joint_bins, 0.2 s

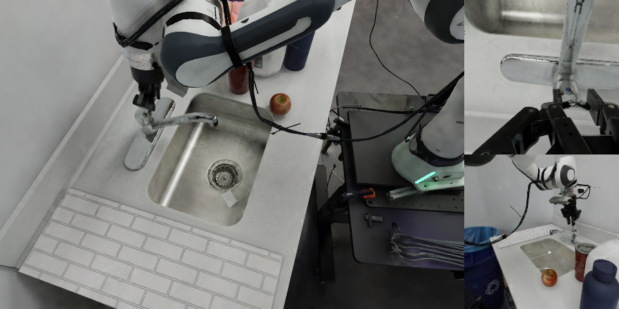R joints -10 32 15 -79 -14 119 18, 755 3 159, 17 -5 -98, 18 98 -2, 32. Camera 530 432 747, 3 -45 -89, -100 -7 0

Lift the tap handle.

128 128 128 128 128 128 128 0
